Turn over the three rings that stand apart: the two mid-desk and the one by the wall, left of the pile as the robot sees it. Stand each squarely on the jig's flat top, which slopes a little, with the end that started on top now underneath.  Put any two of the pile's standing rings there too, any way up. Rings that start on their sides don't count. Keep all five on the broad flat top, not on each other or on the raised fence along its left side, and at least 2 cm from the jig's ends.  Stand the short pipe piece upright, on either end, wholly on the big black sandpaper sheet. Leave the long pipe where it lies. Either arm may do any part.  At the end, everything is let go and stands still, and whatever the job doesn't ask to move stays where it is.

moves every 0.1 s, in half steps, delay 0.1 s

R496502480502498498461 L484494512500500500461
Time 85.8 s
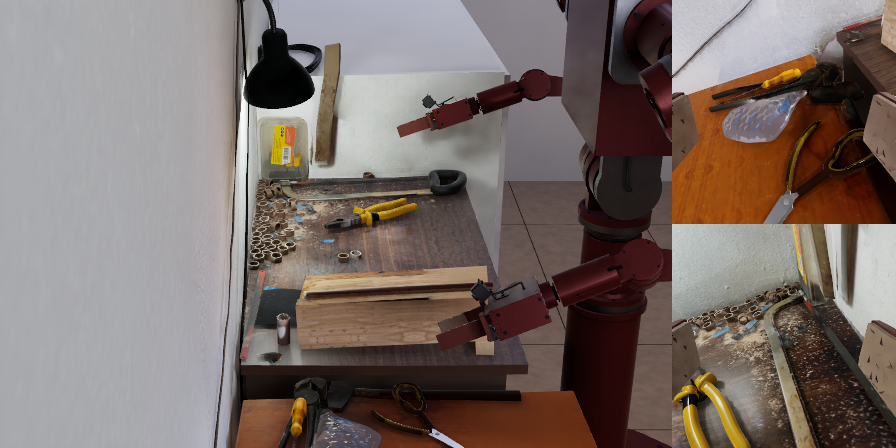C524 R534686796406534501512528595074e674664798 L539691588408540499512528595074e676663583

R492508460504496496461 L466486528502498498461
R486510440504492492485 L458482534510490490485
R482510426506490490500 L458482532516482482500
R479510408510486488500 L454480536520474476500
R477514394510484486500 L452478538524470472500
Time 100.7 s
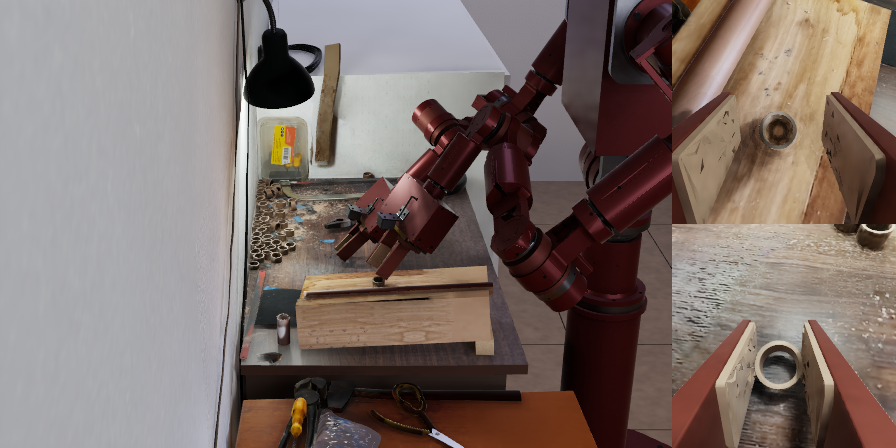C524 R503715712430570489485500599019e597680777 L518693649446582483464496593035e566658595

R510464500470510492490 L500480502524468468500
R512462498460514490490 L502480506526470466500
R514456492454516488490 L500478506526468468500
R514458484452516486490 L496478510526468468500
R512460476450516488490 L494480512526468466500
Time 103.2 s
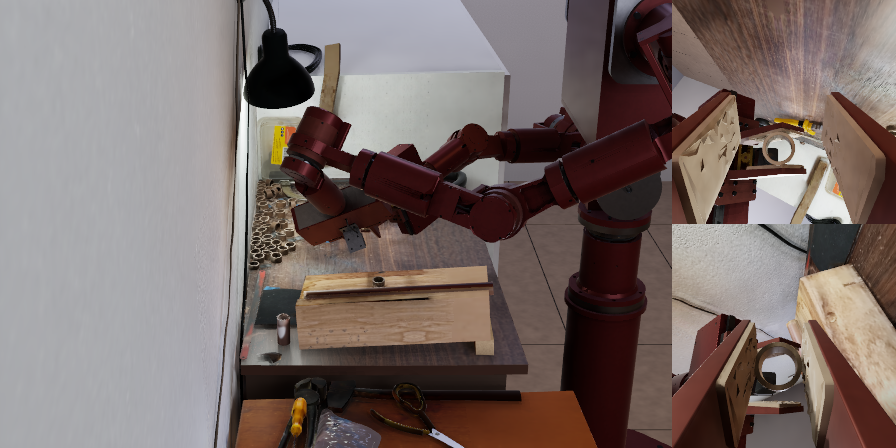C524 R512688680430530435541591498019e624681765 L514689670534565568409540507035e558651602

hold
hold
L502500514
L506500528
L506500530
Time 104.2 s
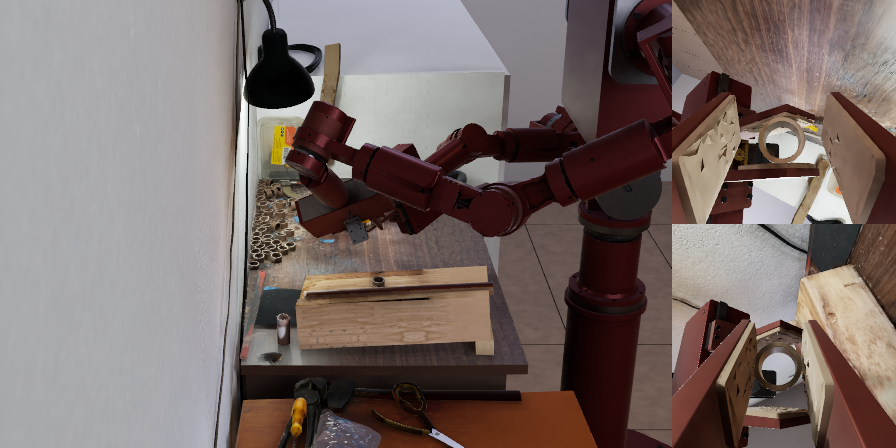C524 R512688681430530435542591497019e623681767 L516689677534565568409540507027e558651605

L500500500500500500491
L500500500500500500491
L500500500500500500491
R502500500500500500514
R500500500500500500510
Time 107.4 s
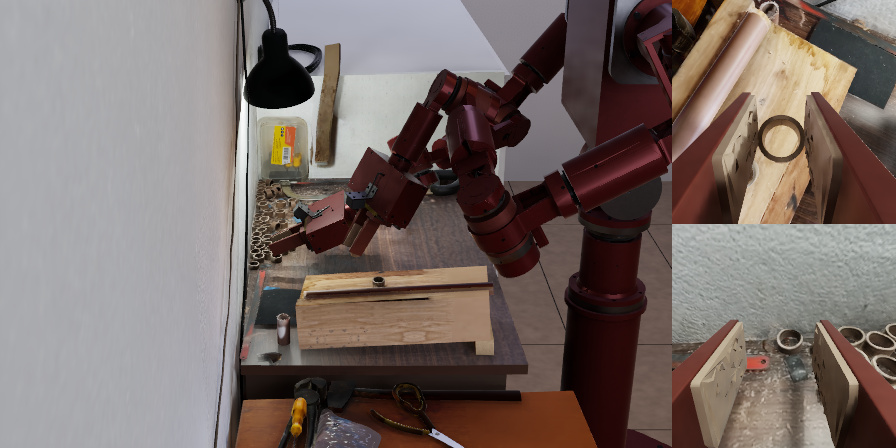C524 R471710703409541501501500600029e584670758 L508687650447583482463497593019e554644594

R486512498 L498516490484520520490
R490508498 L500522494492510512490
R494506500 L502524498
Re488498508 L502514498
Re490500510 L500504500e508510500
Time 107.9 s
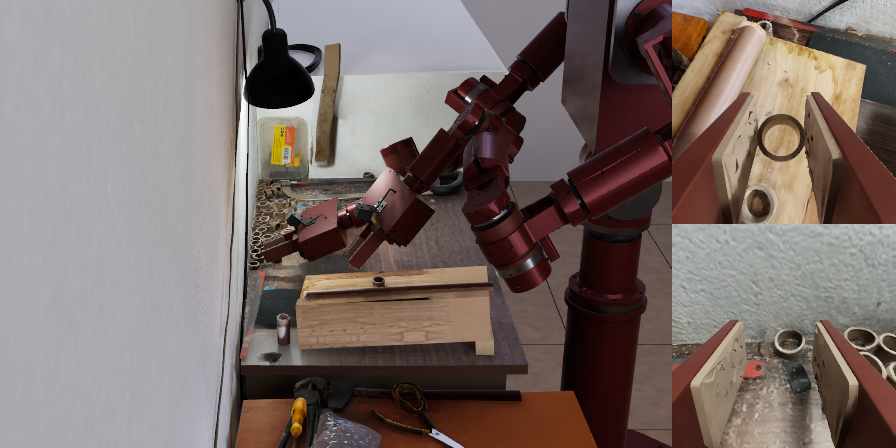C524 R469712702409541501501500600029e582668756 L508691649438576482473500596019e555646592

Le506508502
hold
hold
hold
R492502498 L502512500
R486508498 L502524498
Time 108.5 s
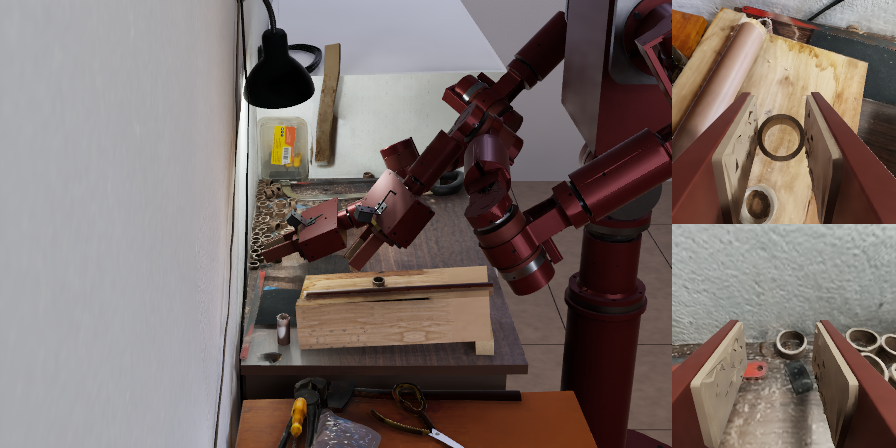C524 R469712703409541501501500600029e581667756 L508692649438576482473500596019e556647592

R486508498 L502528498
R488508498 L502524500498502498490
R492508498 L502518500
R496508498 L500514500
R498508498 L500512500
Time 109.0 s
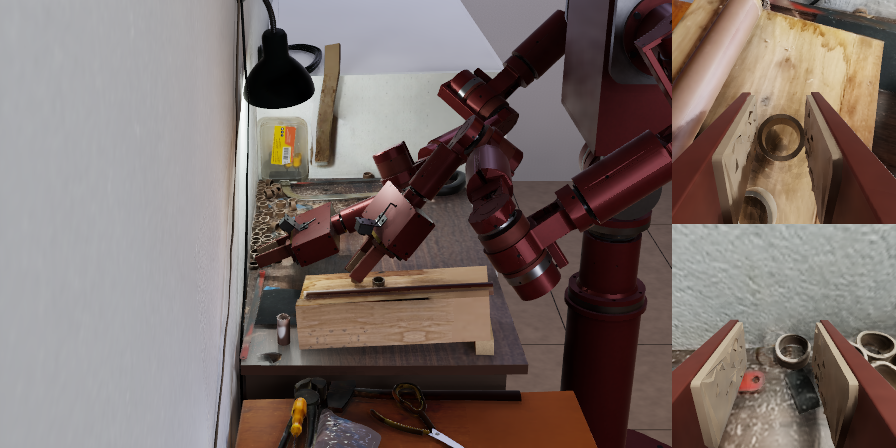C524 R466715702409541501501500600029e578665754 L509698649438577482473501596019e558649591

R498506498 L502508500
L502504500500500500517
L500502500500500500517
L500500500500500500506
hold
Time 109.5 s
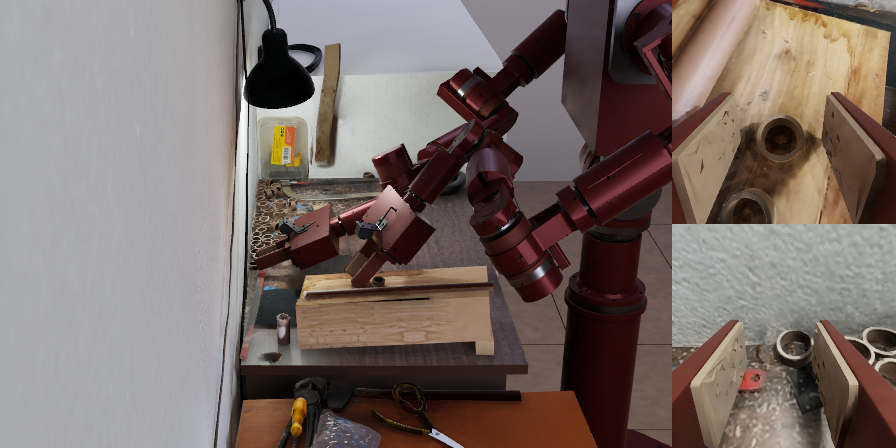C524 R466716702409541501501500600029e578664753 L509699649438577482474501596035e558649591

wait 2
L498480498
L496460498
Re492500508 L494448500
Re492500508 L494444500e492492508
L494450500e496494508
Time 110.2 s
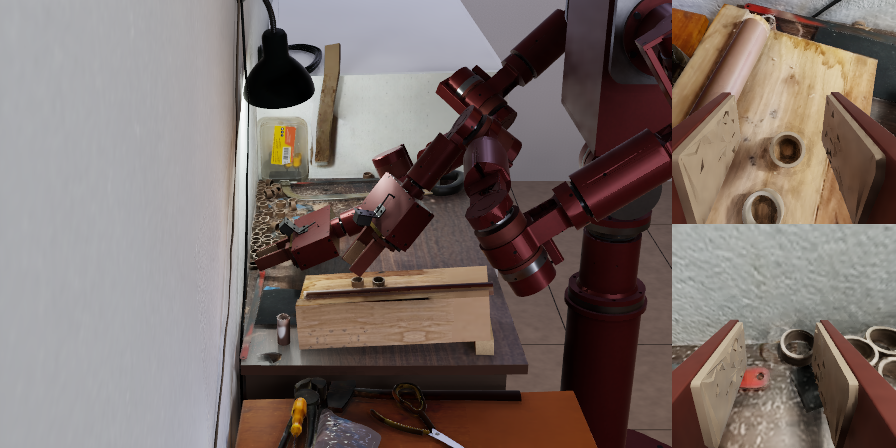C524 R466716702409541501501500600029e577664754 L508690648439577481473502596035e556647591

L498462502
L498480500
L500494500
hold
hold
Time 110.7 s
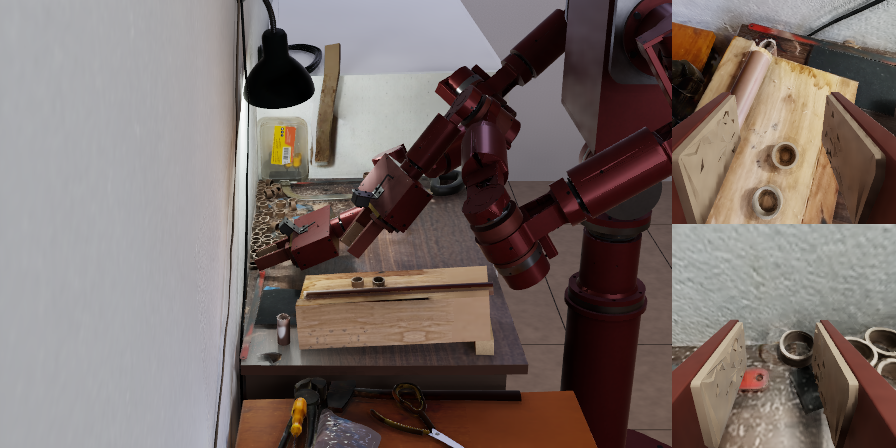C524 R466716702409541501501500600029e577664754 L507685648438577481473501596035e555646593

R500500504500500502500 L506506512502498498500
R498500508 L510512526504496496500
R498502510 L510510524510488488500
R498500510 L508506512516480480500
R494504506 L506504510520472472500
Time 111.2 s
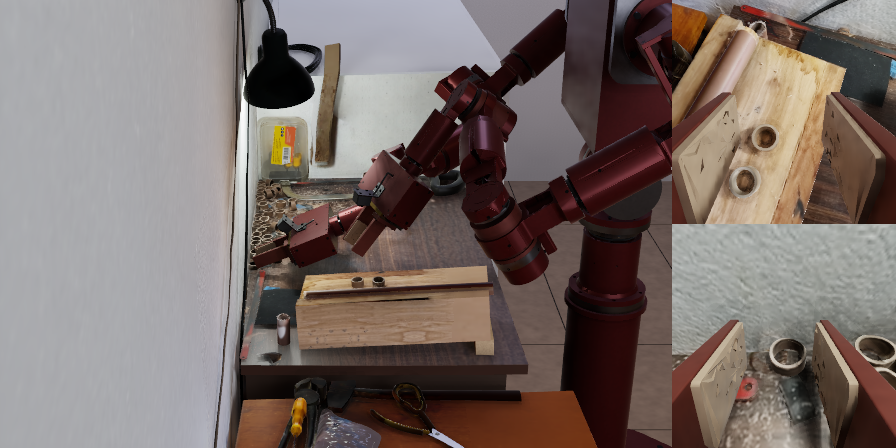C524 R465715704408539501501500600029e576664755 L509686653446583483465497594035e555646597

R488508502 L506504512524468468500
R488508500 L508504514526468468500
R488506498 L508504514526468466500
R492508498 L508504514526468466500
R494508500 L506502514524468468500
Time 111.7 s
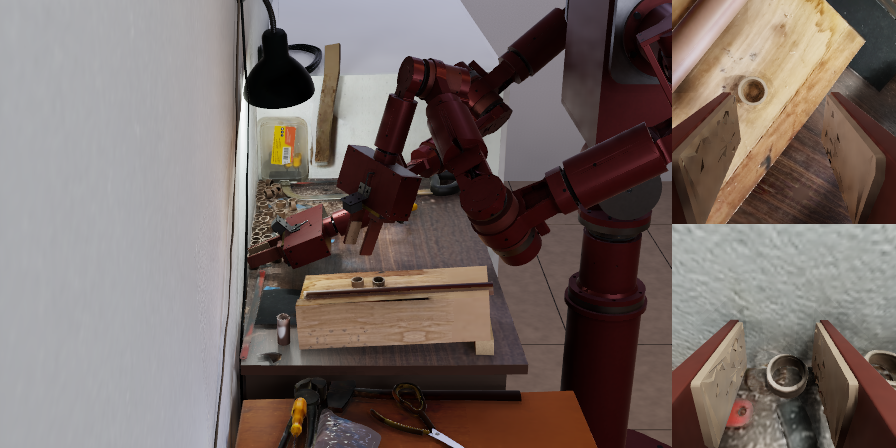C524 R462715703408539500500499600029e575662753 L511688655476597491439492579035e555646601

R498506500500500500481 L506502514524468468500
R500500500500500500481 L500500500500500500500
R500500500500500500493 L500500500500500500500
R498486498 L502502504506492492500
R500494502 L500500502504496496500
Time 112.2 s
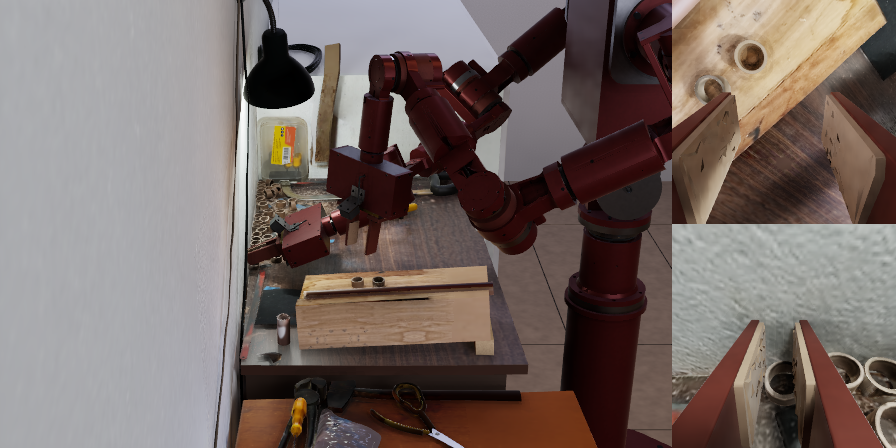C524 R461714703408538500500498600011e574662753 L511689656491600499426494567035e555645603

hold
hold
hold
hold
R506500498498500500517
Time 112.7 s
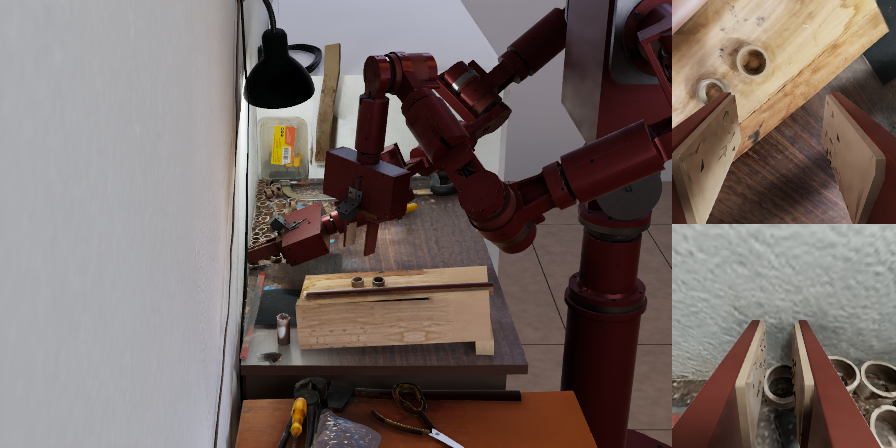C524 R461714703408538501500499600011e575662754 L511689656491600500426494567035e555645603

R514500500498502502517
R516502500500502502505
R512504498
R508506498
R504508500
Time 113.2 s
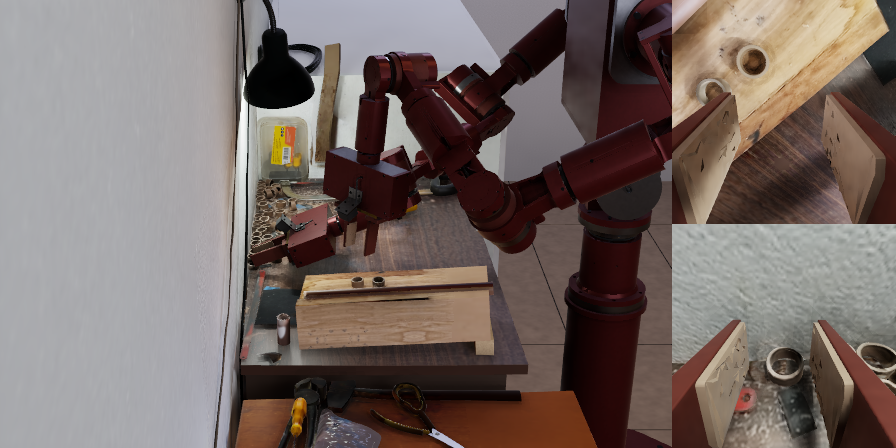C524 R464715703407537501501499600027e576663754 L511689656491600500426494567035e555645603

R502504500
hold
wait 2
R500504496498498498500
R500506494
R498506494
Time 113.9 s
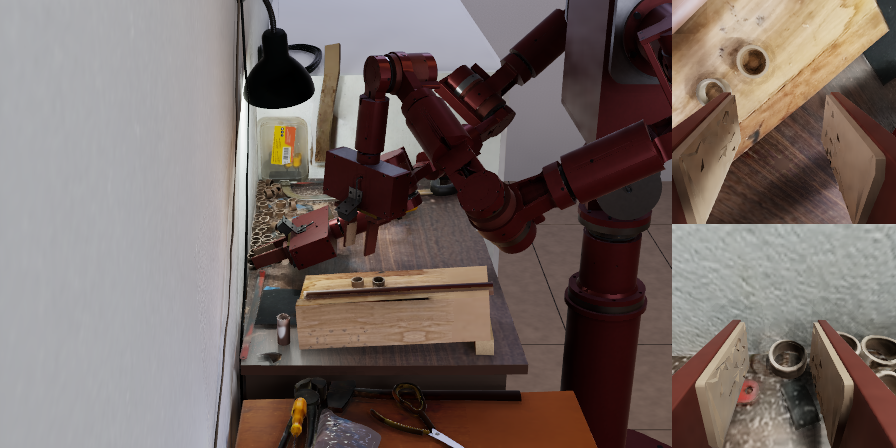C524 R465716703408538500500500600027e576663754 L511689656491600500426494567035e555645603

R496506496
R496500494
R498498494
hold
hold
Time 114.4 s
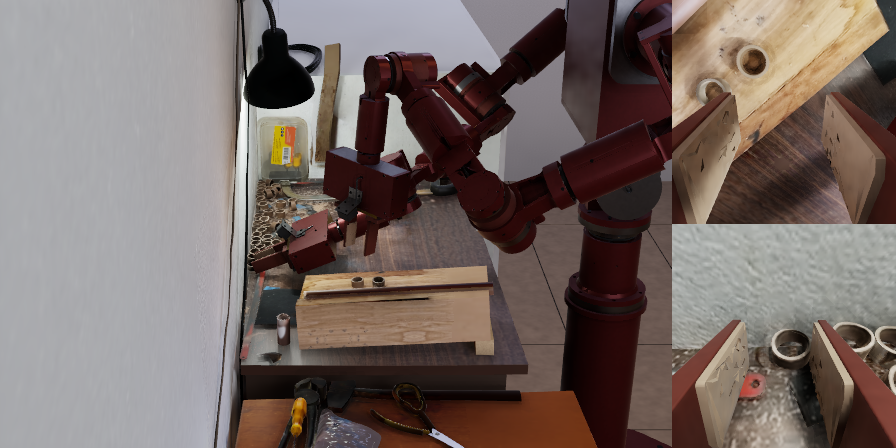C524 R464717702408539500500500600027e576662752 L511689656491600500426494567035e555645603

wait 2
R498500504 L504502514500498498500
R496500508 L508506526502496496500
R494500506 L506504522510488488500
R492500500 L504502510516480480500
R492502500 L502500508520474474500
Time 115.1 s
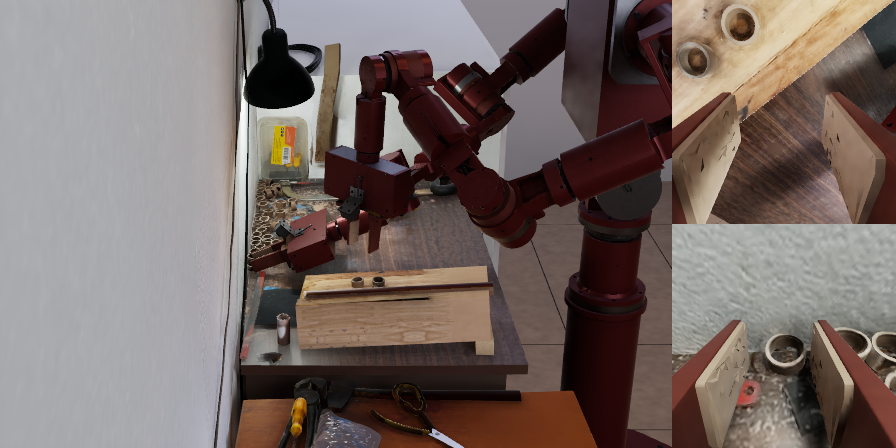C524 R463717703408538500500500600027e576662752 L513689661498600505422495562035e555645605

R492502498 L502500508524470470500e490490484
R494502500 L504498508524468468500e490490478
L502498506524468468500
R500500500500500502483 L502498510526468468500
R500500500500500502483 L502498510526468466500
